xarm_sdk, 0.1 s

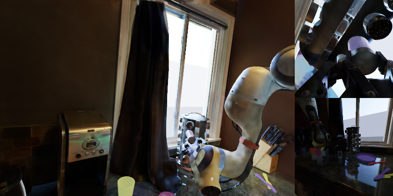R 613 -73 226, 80 -56 21, 58 65 -48, 44. Camera 52 587 523, 86 -51 -9, -50 -86 8
arm.set_servo_cartesian([613.2, -73.4, 226.0, -66.4, 58.2, -104.6])
arm.set_gripper_position(428)

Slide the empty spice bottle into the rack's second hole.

arm.set_servo_cartesian([616.1, -74.8, 225.3, -69.7, 58.0, -108.8])
arm.set_gripper_position(39)
